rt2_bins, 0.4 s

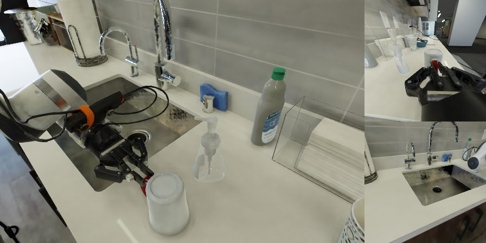R 385 -202 85, 2 -98 -18, -100 -2 0, 18. Camera 221 -470 463, 58 53 -61, 65 -76 -4

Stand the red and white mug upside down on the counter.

0 127 154 144 129 128 128 129
